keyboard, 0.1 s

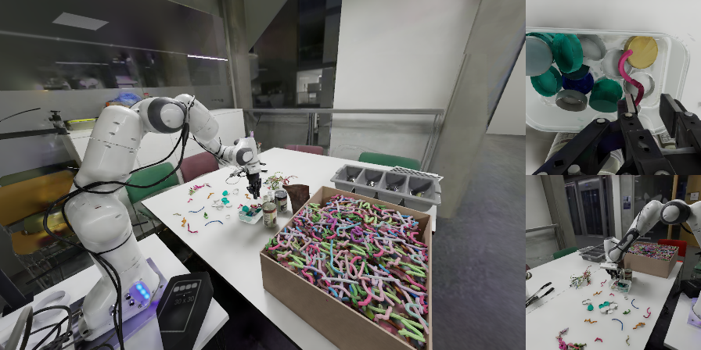R -73 548 917, 8 100 -6, 46 2 89, 27. Camera 641, -3 41 91, 100 7 0

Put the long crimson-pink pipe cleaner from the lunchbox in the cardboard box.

> d1 f9 s1
